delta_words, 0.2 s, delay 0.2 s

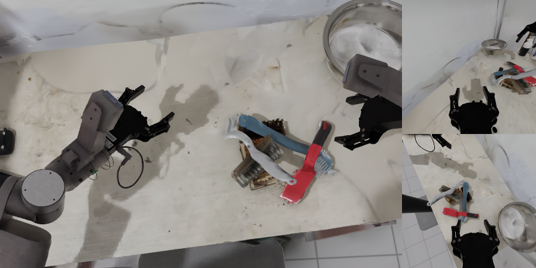R 243 675 241, -44 87 20, 34 -5 94, 70. L -110 699 285, 60 37 71, 74 9 -67, 70. Camera 850, -3 95 31, 100 3 0

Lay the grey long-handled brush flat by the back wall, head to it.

R left 4 down 4 near 15 tipnear 3 ccw 4 tipright 3
